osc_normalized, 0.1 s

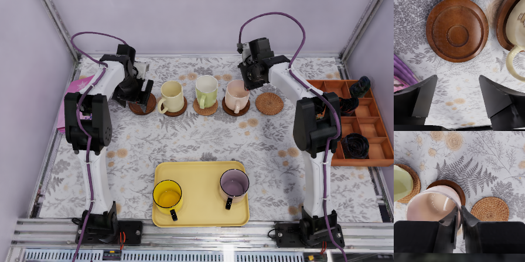R 520 -143 87, 54 22 -81, 38 -93 0, 6. L 446 273 64, 24 -7 -97, -24 -97 1, 78. Camera -187 14 954, 51 3 -86, 2 -100 -2

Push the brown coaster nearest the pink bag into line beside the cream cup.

[0.000, 0.000, 0.000, 0.000, 0.000, 0.000, 0.32, 0.000, 0.001, 0.002, 0.000, -0.004, 0.000, 0.14]
